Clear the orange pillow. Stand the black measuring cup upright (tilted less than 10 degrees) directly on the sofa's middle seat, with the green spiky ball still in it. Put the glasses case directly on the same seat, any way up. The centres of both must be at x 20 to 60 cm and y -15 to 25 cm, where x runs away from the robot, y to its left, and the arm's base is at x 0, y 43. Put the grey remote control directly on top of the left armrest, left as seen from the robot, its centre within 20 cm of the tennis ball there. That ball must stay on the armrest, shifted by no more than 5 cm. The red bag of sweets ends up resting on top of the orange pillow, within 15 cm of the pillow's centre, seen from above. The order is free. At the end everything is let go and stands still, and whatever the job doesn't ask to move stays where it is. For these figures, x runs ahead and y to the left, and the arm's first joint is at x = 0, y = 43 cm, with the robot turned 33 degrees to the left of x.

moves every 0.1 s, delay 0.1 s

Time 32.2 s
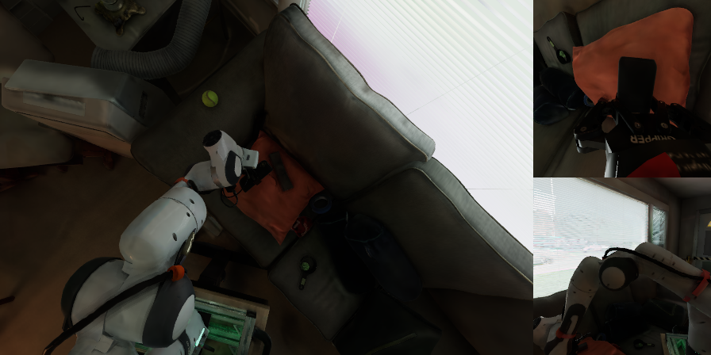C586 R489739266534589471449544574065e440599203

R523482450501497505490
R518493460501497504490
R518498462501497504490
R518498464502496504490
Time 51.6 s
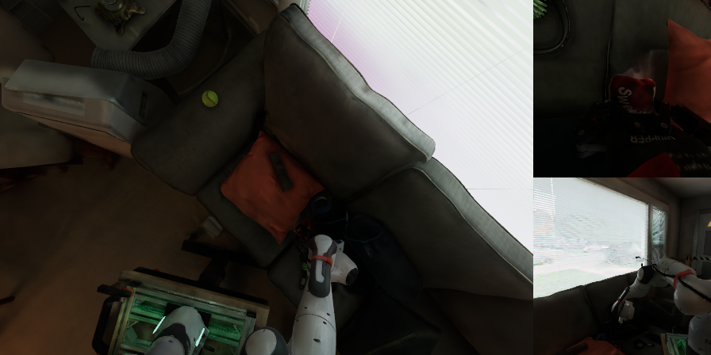C586 R547773202466588533437453562076e502625146

R493424499
R482425507
R473420513500498499490
R464429518
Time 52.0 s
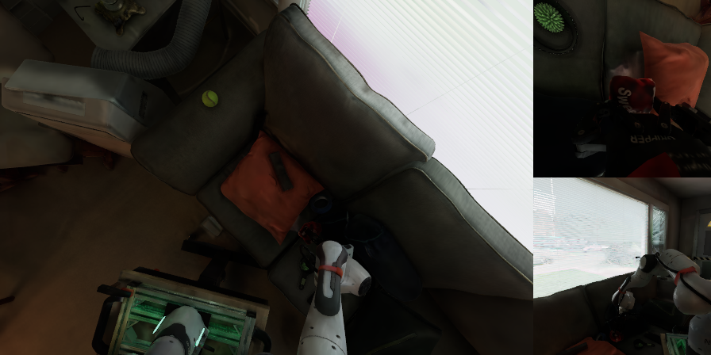C586 R548754203465588533436452561076e501608144

R459441520500497499490
R457453520
R467468514
R468477516500500497490
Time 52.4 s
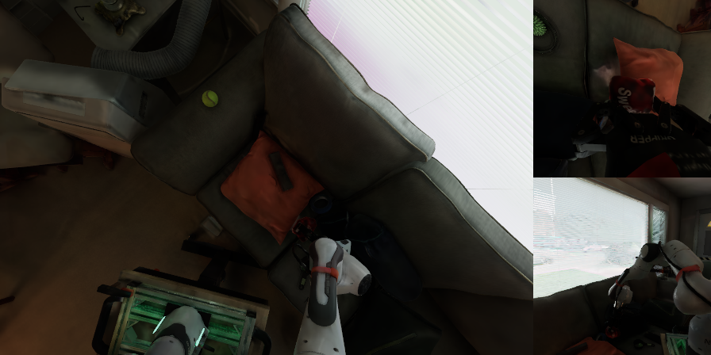C586 R538739210462587531435451558076e497595145

R467482519501500497490
R463484524501499496490
R471485520501500496490
R470486522501500496490
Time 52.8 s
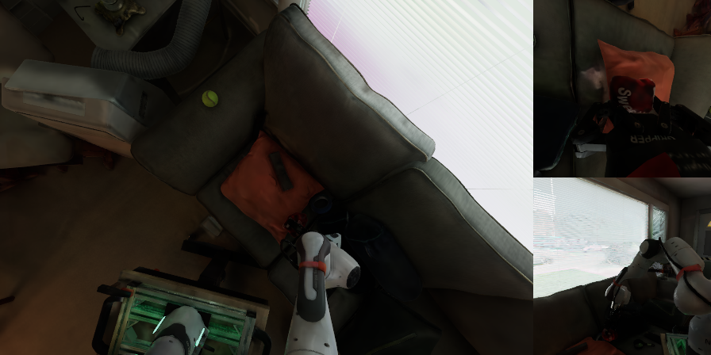C586 R528737216461587531433451555076e494590147

R469486523501500496490
R466487525501500496490
R473487520500501496490
R472487521500501496490
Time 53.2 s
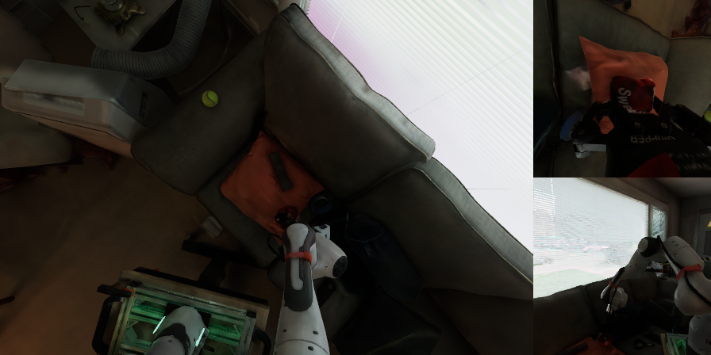C586 R518737223461587530431450553075e492588150

R471487522501500496490
R467487524501500496490
R474488519501500496490
R474492520500501496490
